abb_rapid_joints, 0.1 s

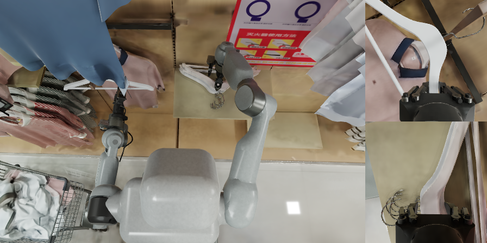R joints 44 76 -123 48 66 -22 -62, 652 -219 90, 1 -1 -100, 98 -20 1, 63. L joints 68 -67 -31 -123 -81 1 -25, 559 264 289, 100 1 3, -2 -47 88, 23. Camera -9 -47 1312, 34 2 -94, 2 -100 -1
T_ROB_R: MoveAbsJ [43.9,75.8,-122.6,48.0,66.5,-22.3,-61.7], vmax, fine, tool0;
T_ROB_R: g_MoveTo 63.5;
T_ROB_L: MoveAbsJ [68.4,-67.3,-30.9,-123.3,-81.0,1.3,-24.7], vmax, fine, tool0;
T_ROB_L: g_MoveTo 22.8;

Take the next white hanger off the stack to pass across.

T_ROB_R: MoveAbsJ [43.2,75.3,-121.4,47.6,65.8,-22.5,-62.0], vmax, fine, tool0;
T_ROB_R: g_MoveTo 65.1;
T_ROB_L: MoveAbsJ [65.9,-67.4,-30.1,-121.4,-81.1,1.9,-25.6], vmax, fine, tool0;
T_ROB_L: g_MoveTo 0.0;
